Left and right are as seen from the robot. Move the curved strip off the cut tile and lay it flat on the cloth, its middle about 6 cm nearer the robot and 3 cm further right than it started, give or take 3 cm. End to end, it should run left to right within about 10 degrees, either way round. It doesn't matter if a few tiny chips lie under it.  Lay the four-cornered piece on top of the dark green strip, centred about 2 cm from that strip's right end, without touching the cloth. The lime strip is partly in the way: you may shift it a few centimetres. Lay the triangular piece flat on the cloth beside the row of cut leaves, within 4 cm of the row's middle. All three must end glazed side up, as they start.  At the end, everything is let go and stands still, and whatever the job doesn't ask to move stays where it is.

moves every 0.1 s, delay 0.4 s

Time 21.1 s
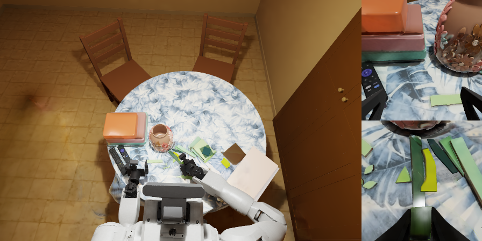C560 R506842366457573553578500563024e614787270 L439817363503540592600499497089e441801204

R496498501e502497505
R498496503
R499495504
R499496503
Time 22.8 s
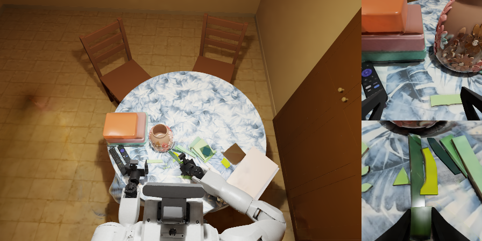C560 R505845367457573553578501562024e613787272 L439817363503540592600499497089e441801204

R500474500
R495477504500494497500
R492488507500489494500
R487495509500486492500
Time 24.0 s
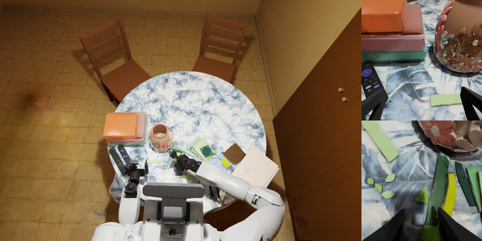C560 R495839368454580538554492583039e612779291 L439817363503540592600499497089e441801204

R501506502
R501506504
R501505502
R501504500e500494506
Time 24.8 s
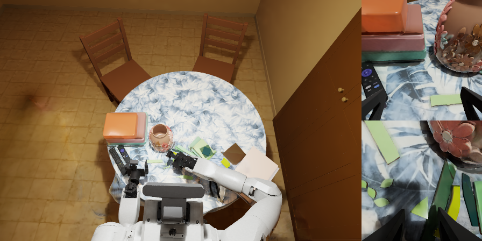C560 R492843371455582535546487588039e610774301 L439817363503540592600499497089e441801204

hold
hold
hold
R500503502
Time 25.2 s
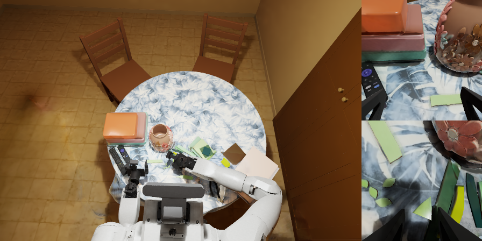C560 R492843370455582535545487588039e610773302 L439817363503540592600499497089e441801204

R499506503
R500507502
R499506500
R501505499e500495505
R502506498e501494506
R502502499500500499478
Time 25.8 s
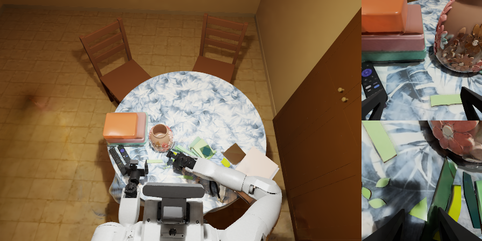C560 R492845372455582535546487588039e610773303 L439817363503540592600499497089e441801204

R502502500500501499478
R500502498500500500490
R500502497499500500495
R500502497499500500495
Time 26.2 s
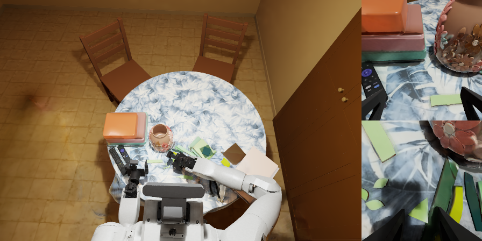C560 R492846372455582536546487588033e610772304 L439817363503540592600499497089e441801204

R500502497499500500495
R498488497499500500505
R496473497
R495478497
R499488504
R503499504
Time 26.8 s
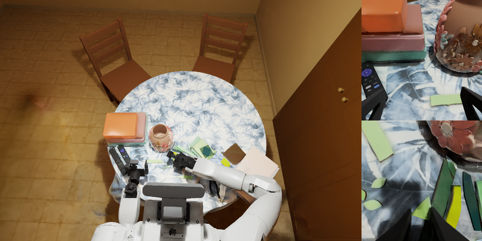C560 R493846372456582536546487588023e610771304 L439817363503540592600499497089e441801204

R503501501
hold
hold
hold
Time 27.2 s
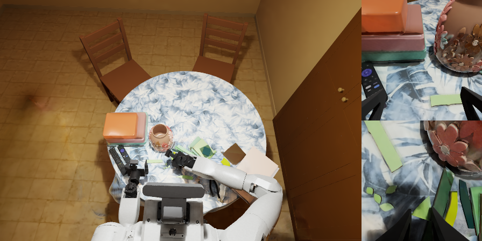C560 R490839371455582535546488588023e610771305 L439817363503540592600499497089e441801204

R492498488498496501500
R485497474495493502500
R483496471494493503500
R484500471494493503500
R485505468494492503500e498496505
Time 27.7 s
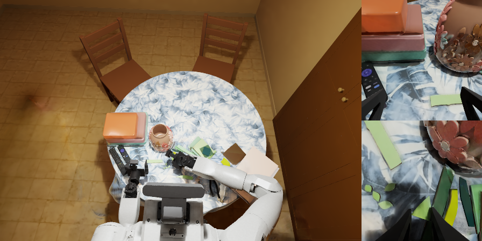C560 R491839370455582535546488588023e611770305 L439817363503540592600499497089e441801204

R486507469494493502500e498497506
R491509484497496501500
R493512497
R497512501
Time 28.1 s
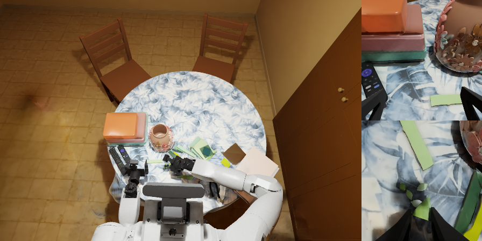C560 R486840359450583524537496593023e611770305 L439817363503540592600499497089e441801204

R499510499
R499502497499500501514
R498497498499499501511
R499484497499499500506
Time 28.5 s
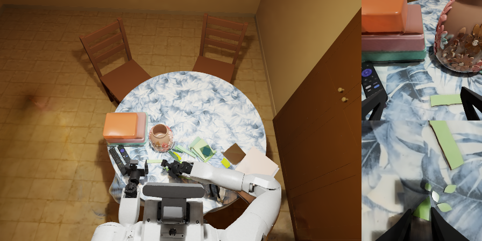C560 R483844354447583518533500594023e610770306 L439817363503540592600499497089e441801204

R499472498
R510459508500500501536
R523453523501501501536
R522471519501501500522
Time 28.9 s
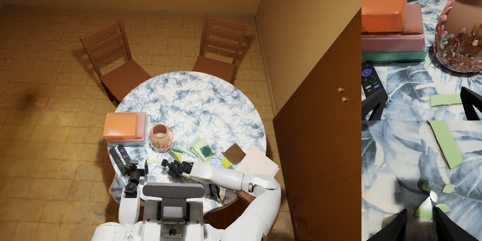C560 R483844354448583518532500595034e610769307 L439817363503540592600499497089e441801204

R512491511501501499505
R500502497
R495503492
R496501495
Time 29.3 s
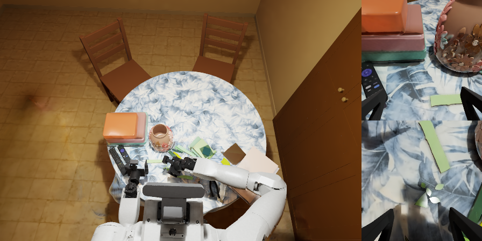C560 R487830357446583517532501595067e614764307 L439817363503540592600499497089e441801204

R498502496
R498501496
R499501497
R499501498
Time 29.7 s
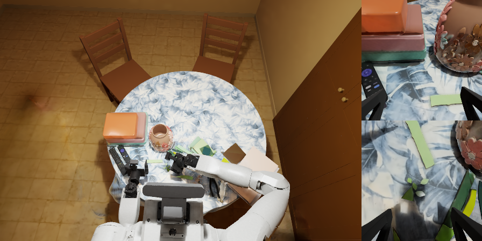C560 R490828359448583519533499594069e616762308 L439817363503540592600499497089e441801204

hold
hold
hold
hold
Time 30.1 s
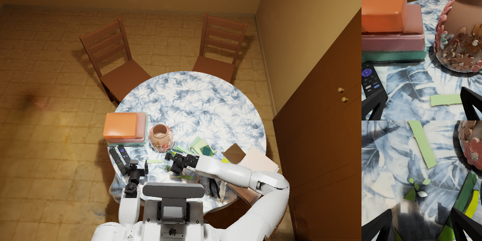C560 R489829359448583518533500594069e616762308 L439817363503540592600499497089e441801204

hold
hold
hold
hold
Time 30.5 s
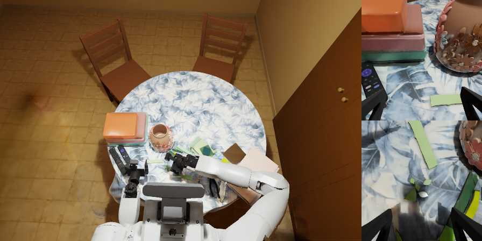C560 R489829358447583518533500594070e616762308 L439817363503540592600499497089e441801204

hold
hold
hold
hold
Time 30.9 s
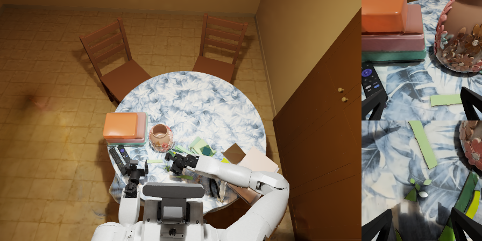C560 R489829358447583518533500594070e616762308 L439817363503540592600499497089e441801204

hold
hold
hold
hold
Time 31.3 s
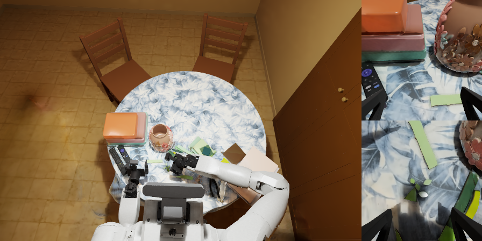C560 R489829358447583518533500594070e616762308 L439817363503540592600499497089e441801204

done
